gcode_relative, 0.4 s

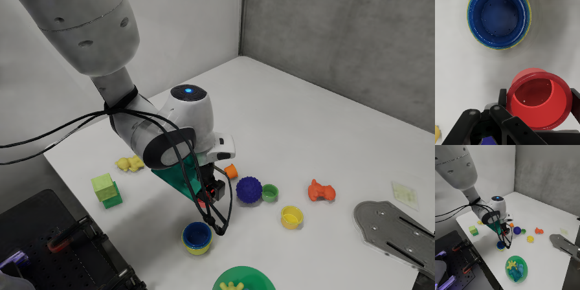R 487 -60 117, 7 -2 -100, -6 100 -2, 69. Camera 182 -392 731, 53 50 -69, 69 -72 1

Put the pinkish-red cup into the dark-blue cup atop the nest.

G91 G1 X-35.7 Y-25.1 Z-0.5 A-0.5 B-2.5 C-0.1 S28.5
